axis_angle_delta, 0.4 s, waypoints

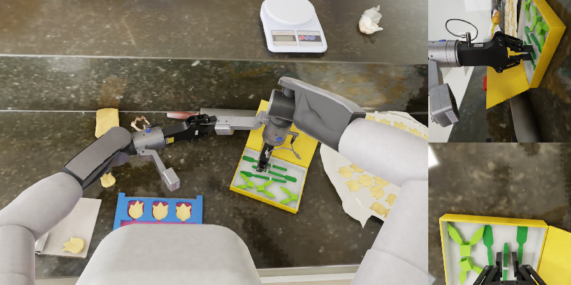R 476 -222 24, -1 0 -100, 94 -34 -1, 13. L 573 -86 86, 31 -95 0, 0 0 -100, 30. Camera -7 11 846, 56 -11 -82, -6 -99 9

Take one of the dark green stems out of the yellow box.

right position: -0.1 0.0 -1.3; rotation: 0.33 0.94 0.12 0.2; gripper: 1.4
left position: 0.0 0.0 0.0; rotation: 0.60 -0.02 0.80 0.1; gripper: 3.0
